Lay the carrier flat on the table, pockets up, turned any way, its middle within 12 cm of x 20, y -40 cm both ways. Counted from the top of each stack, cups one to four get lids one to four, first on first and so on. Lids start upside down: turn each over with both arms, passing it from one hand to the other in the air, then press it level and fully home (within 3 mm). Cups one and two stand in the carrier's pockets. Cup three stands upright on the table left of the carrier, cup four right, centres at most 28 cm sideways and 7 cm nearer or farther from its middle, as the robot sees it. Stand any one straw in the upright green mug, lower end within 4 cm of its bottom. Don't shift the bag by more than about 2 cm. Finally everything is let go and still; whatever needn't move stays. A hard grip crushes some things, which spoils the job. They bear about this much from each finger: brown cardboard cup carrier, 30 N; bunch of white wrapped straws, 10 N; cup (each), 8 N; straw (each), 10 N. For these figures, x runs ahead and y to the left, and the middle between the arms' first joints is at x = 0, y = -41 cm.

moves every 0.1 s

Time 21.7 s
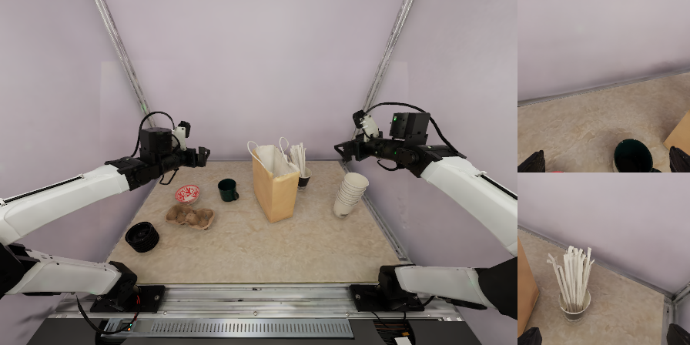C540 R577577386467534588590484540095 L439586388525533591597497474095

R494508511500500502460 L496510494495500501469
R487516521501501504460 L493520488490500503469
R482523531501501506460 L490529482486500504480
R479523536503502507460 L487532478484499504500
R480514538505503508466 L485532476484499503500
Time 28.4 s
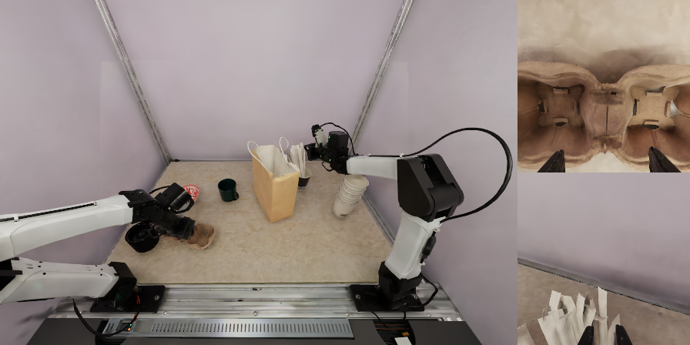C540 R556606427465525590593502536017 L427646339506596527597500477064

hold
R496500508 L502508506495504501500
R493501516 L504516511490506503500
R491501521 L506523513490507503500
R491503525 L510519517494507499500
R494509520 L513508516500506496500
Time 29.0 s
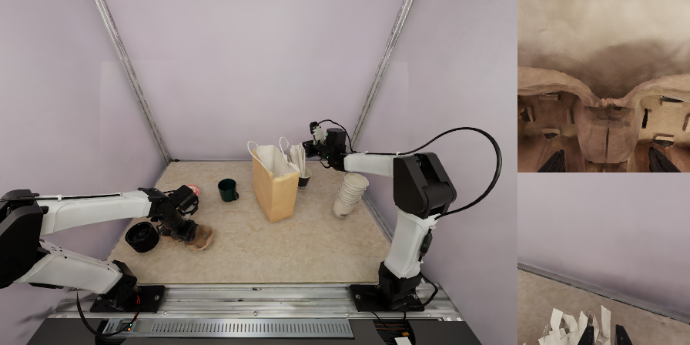C540 R553604431464523590593502537017 L426655340500599515597504474064

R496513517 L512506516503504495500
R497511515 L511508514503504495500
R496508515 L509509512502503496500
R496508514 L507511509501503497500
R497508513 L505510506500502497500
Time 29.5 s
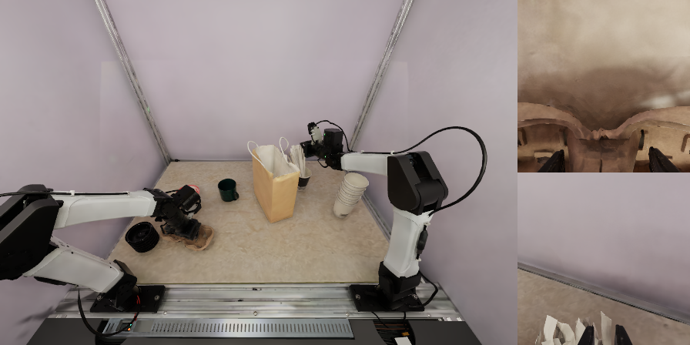C540 R552606433464524590593502537017 L428658343502599517596503473064

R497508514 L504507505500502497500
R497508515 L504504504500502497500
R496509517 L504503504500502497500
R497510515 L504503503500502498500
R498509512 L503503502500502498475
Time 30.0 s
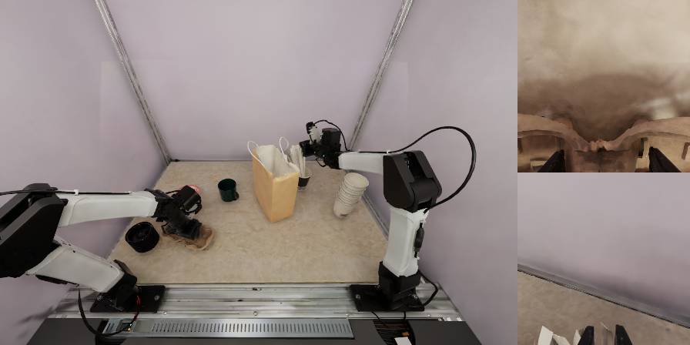C540 R551607436464524590593502537017 L428659344503598517596502473060

R499508509 L502502501500502499475
R499506509 L501501501500502499484
R499506509 L501500501500501499495
R499506509 L501500500500500499495
R499506507 L501500500500500499495
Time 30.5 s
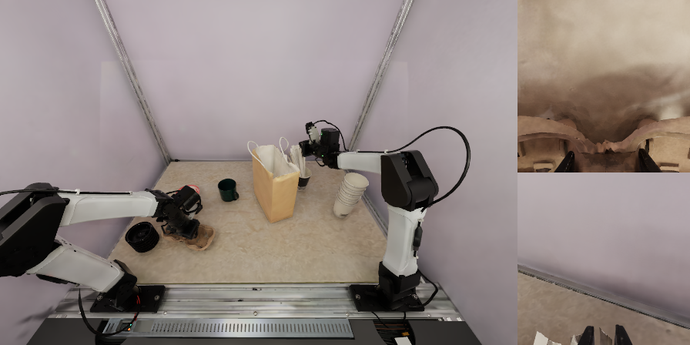C540 R551608437464525590593502537017 L428659344504598517596501471044

R500505504 L501500501500500499505
R500502502
hold
hold
R500500500500500500491
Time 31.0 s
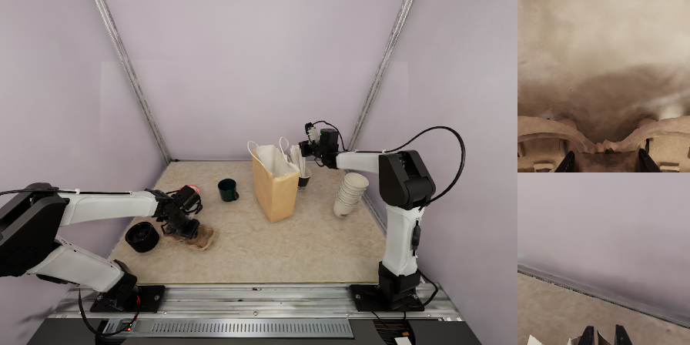C540 R551608438465525590593502536015 L428659344505598517596501471044

R500500500500500500491
R500500500500500500495
hold
hold
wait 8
R499486505 L508482496
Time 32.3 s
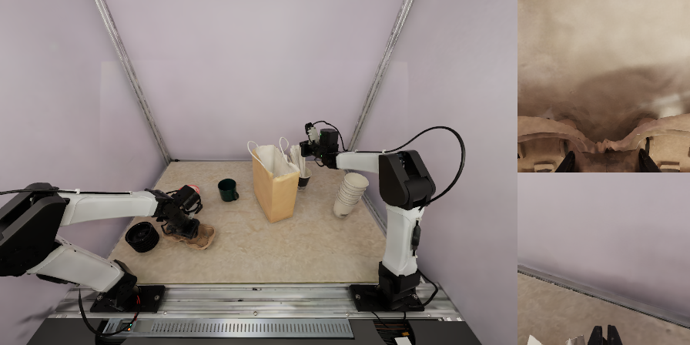C540 R551608438465525590593502536006 L429659344505598517596500471044

R498472509 L515463494500499501500
R497463512 L529462491500497500500
R498465510 L538466492502495500500
R499476508 L539479490502492501500
R499486508495500499500 L537489488500490502500
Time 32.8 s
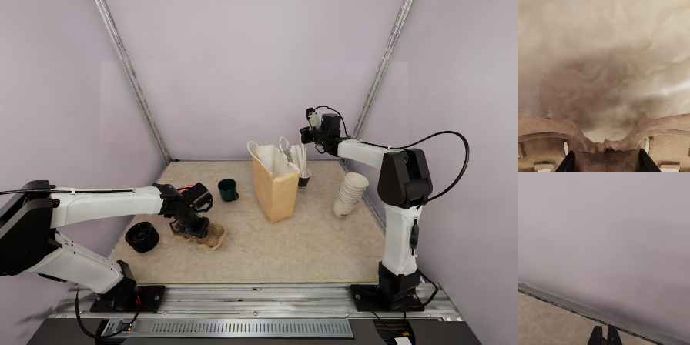C540 R550592443464520591593501536006 L443651339508599515595497468044

R499488508494500498500 L537493491501489503500
R499486508495500499500 L538492495503488502500
R500482506496500499500 L540491496504488502500
R501480504497500499500 L541491496505489502500
R502480504497500499500 L541491496505489502500
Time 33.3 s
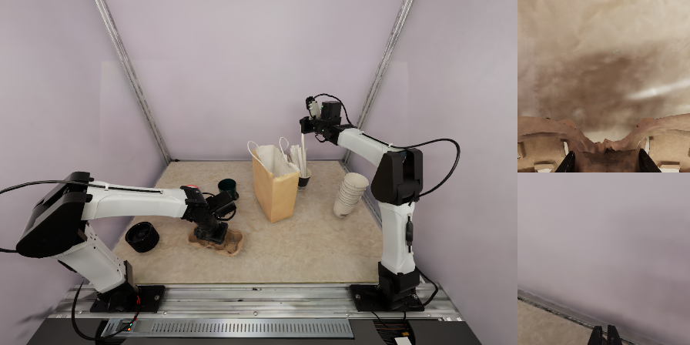C540 R549581447464521591593501536006 L460652334506599513596498473044

R504480496500500501500 L540491496505489502500
R507480490503500502500 L540491496505489501500
R509480484506500503500 L540491496505490501500
R512467478510500505500 L540491495505490502500
R512447474516499507500 L540491495505490502500
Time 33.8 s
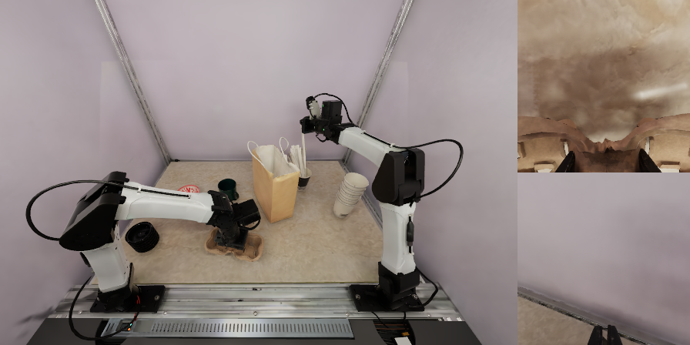C540 R549581445464522591593502536006 L478653329505599514598497479044

R513432472520499508500 L540492495505490502500
R512429471522499509500 L539492495505491502500
R513435472521499508500 L538492494505491502500
R513443474519499508500 L538491494505491503500
R514447474518499507500 L537491493505491503500
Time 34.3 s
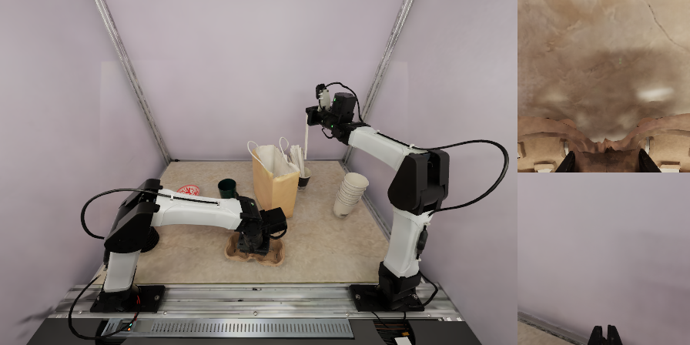C540 R552564437464502593593502536006 L497653324505599514599497485043

R514449474518499507500 L537491493504492503500
R514450473517499507500 L532491494504492503500
R512456477515499506500 L520491497504493504500
R510466482511499505500 L514491498505494504500
R508476486508499503500 L510491499505494504500
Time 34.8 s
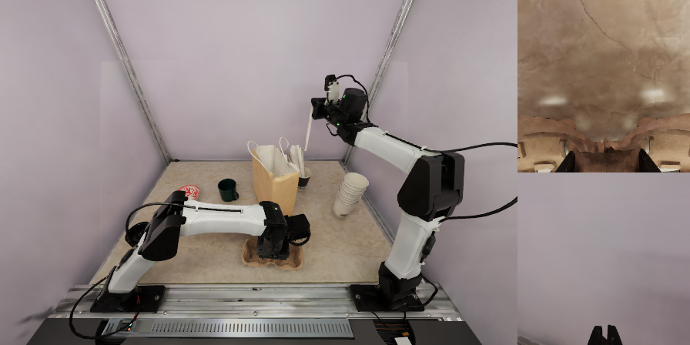C540 R554553432465488593593502536006 L510654321504599514599497490043

R507485489505499502500 L511491499505495504500
R506489490504499501500 L510491499505495503500
R507488490504499501500 L506491500505496503500
R507488490504499501500 L503491501505496503500
R506488491504499501500 L503490502505497503500
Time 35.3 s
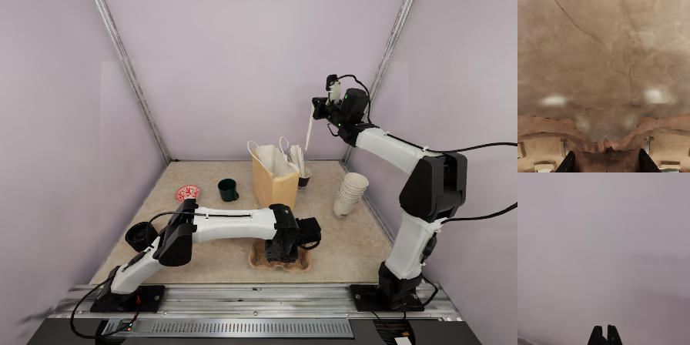C540 R555552431465486592593502536006 L516654319504599514600497493043

R503488493503499501500 L503490503505497503500
R500493496 L503491502505497503500
L502491502505497503500
R499505502 L499491502505497503500
R499506503 L496491503505498503500
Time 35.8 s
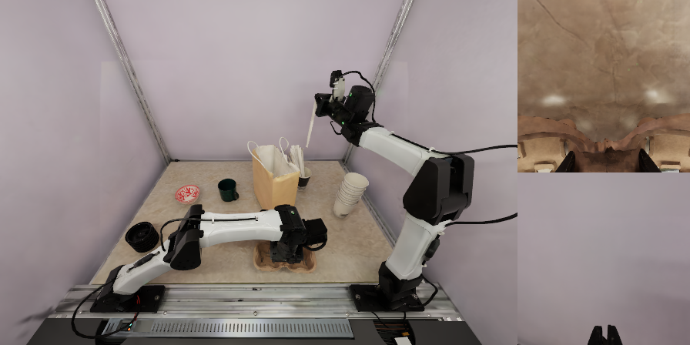C540 R556548429464482592593502537006 L520654318503599513600498494043

R500505503 L493491504505498503500
R500505503 L494490505506498502500
R499505502 L495490505506498502500
R499505502 L496490505506498502500
R499505502 L496490504505499501500
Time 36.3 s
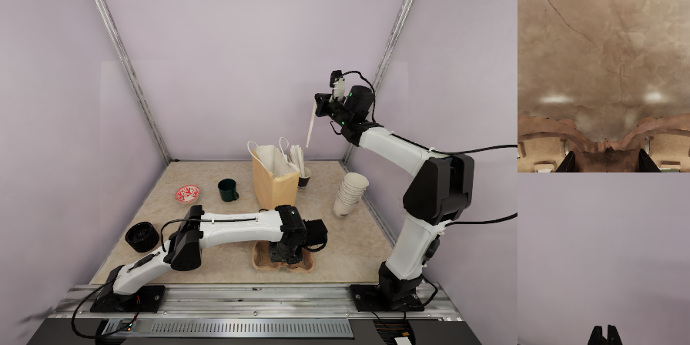C540 R556548429464482592593502537006 L519653318501599516600500495043

R500505502 L498493503503499500500
R500505502 L497498502
R500505502 L498498501
R500505502 L498498500
R500504502 L499498500
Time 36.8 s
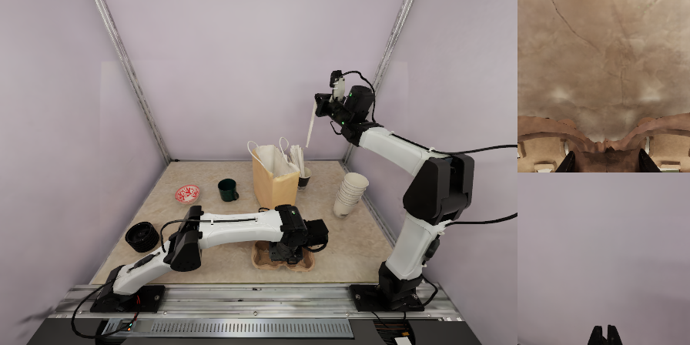C540 R556548429464483592593502537006 L518652319500598518600500496043

R499505502
R499504502
R499503502
R499503502
R499502501 L500498500
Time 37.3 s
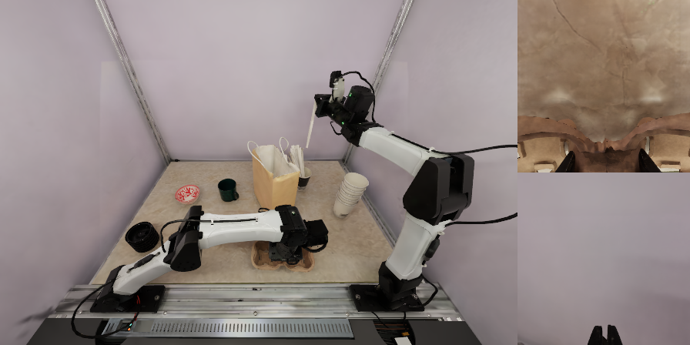C540 R556549429464483592593502537006 L518652319500598518600501496043

R499502501 L501497500
L501497500
L502496500
L502496500
L502496500
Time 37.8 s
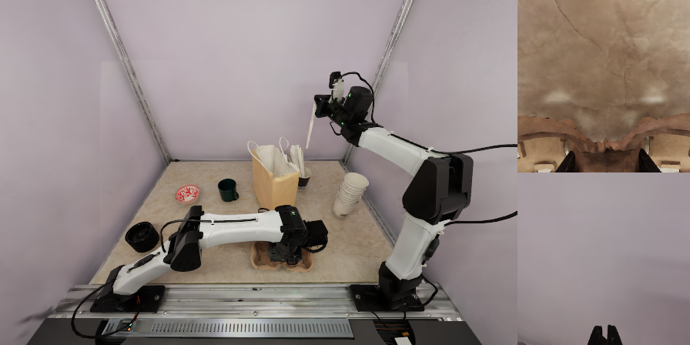C540 R556549429464484592593502537006 L518653319499598518600501496043

L502496500
L502497500
L502499499
L501500499
hold
L501510500
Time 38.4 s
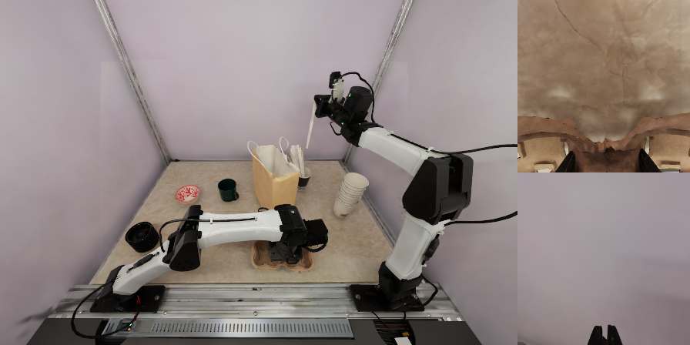C540 R556549429464484592593502537006 L518652319500598518600500496043

L501520501
L501525500
L503524500
L505515501
L504510501
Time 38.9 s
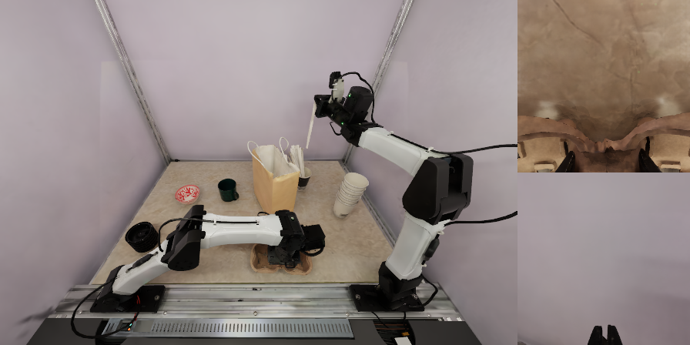C540 R556549429464484592593502537006 L517658319500598518600501496043

L504505501501500499520
L502505500500500500521
L500505500500500501515
L500505501
L500505500
L500505500
L500505500
L500491500
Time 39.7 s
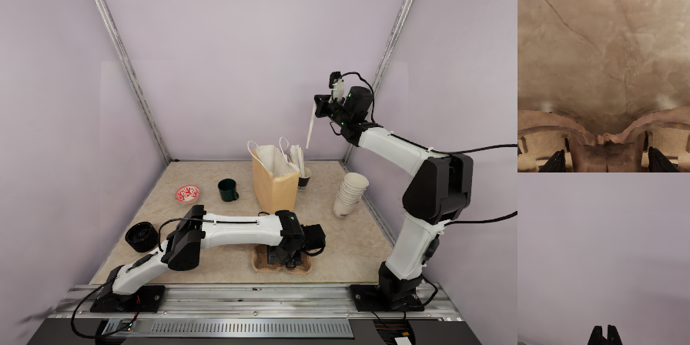C540 R556549429464484592593502537006 L518658319501598518600500496063

L500477500
L495464500501501501500
L487462499501501503500
L477466498501501506500
L479460501508506503500
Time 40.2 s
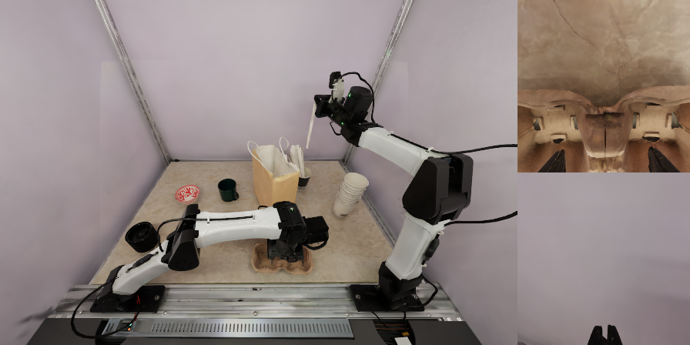C540 R556549429464484592593502537006 L518648319502598518600499496063

L484453504514511498500
L487449507520515495500
L492451509523517493500
L498456512525518491500
L500461515526518492500
